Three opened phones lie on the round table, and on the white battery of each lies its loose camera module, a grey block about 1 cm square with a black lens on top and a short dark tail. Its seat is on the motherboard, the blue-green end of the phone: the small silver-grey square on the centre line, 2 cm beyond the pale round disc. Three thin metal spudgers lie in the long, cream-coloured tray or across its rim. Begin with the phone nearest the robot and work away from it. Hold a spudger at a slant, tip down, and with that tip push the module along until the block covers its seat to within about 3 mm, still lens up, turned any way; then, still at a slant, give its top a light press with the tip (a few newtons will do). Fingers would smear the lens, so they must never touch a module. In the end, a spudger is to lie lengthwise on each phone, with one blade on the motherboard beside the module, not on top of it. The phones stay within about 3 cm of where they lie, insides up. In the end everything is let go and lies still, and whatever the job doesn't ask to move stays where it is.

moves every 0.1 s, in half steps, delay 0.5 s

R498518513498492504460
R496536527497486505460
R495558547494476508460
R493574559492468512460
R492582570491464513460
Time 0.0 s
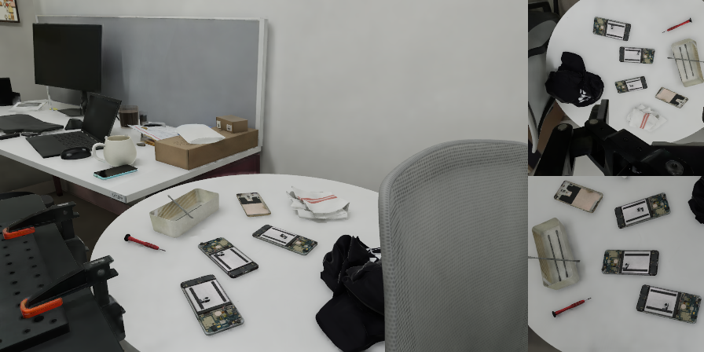C521 R442472402526596507438512577087e351423305

R491584572490464515462
R492584574490464515472
R492584574490462515483
R490584575490462515493
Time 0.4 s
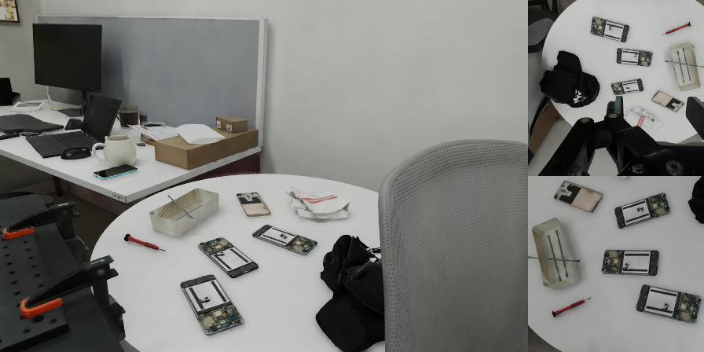C521 R442477405524597506433512574058e353421305

R490582575491462513500
R490580575489464513500
R493554559493474510500
R494552562492474512500
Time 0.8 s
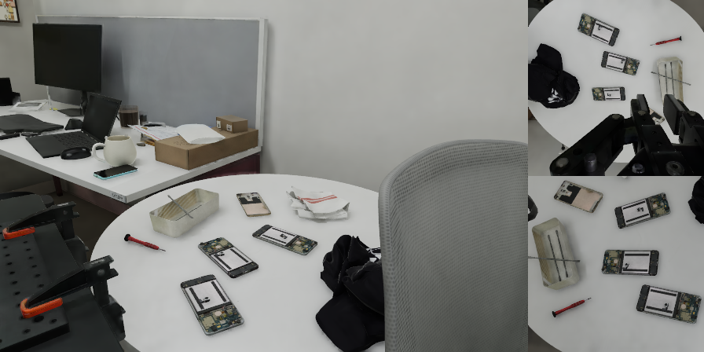C521 R441489413518598505421512561018e362413311

R496554567490470511500
R495564573490466511500
R496550563492474507500
R499554564490474506500
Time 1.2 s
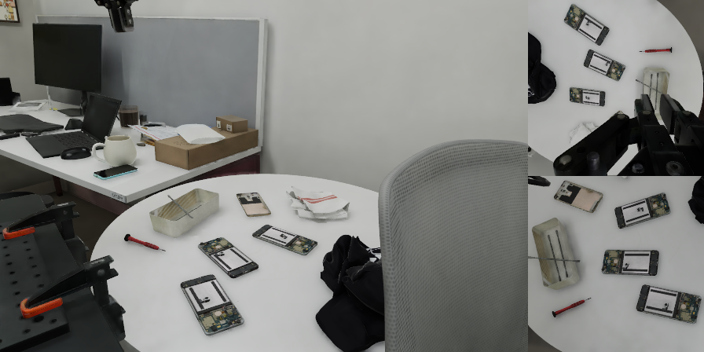C521 R440501421513599502412510546015e372407320

R501558565488470505500
R502566572488466505500
R503552562490472506500
R504558564488472505500
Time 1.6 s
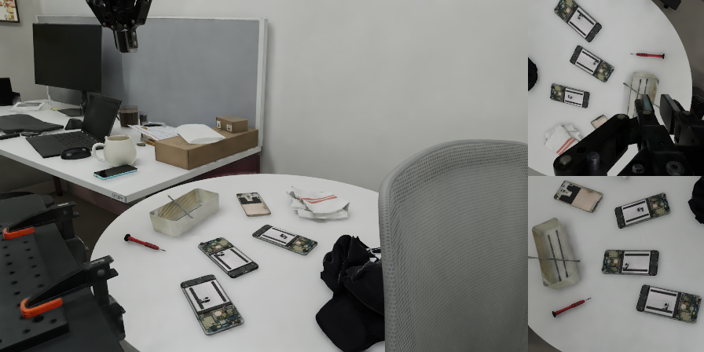C521 R438510428508600499406508534015e380403329

R504560569488470505500
R503568575487466505500
R502554563491474505500
R501560565489474504500
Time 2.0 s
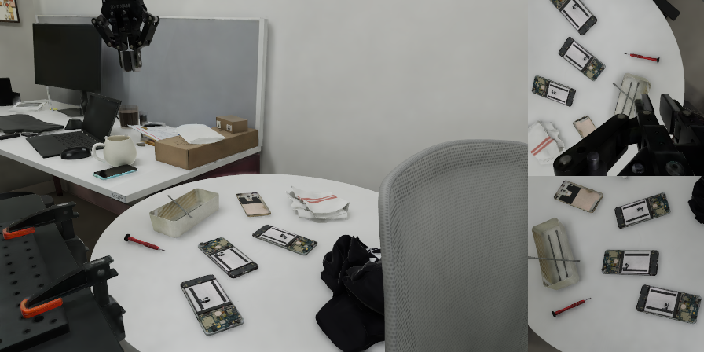C521 R437519434506600495403507521015e388401340

R504564569489470504500
R503570575487466503500
R502556563492474503500
R502560568490474502500
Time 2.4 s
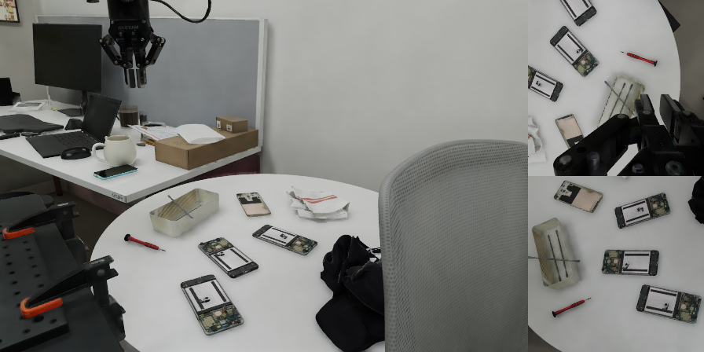C521 R436528441505599490401506508015e396402352

R503564571490470502500
R502570577488466501500
R502556563490474502500
R502562563488474501500
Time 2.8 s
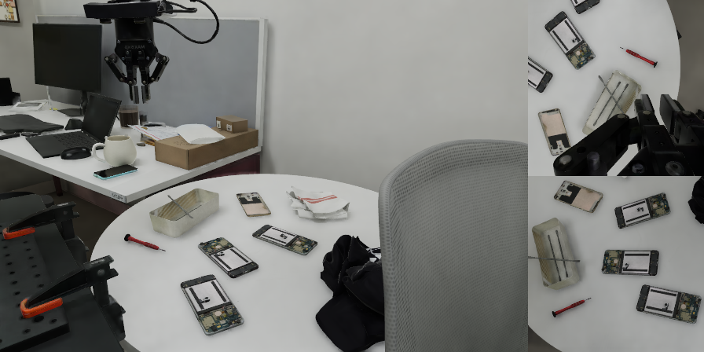C521 R436536448506599485400505495015e403405363

R504564564487472500500
R504570569485468499500
R505554558487476500500
R507560559486474497500
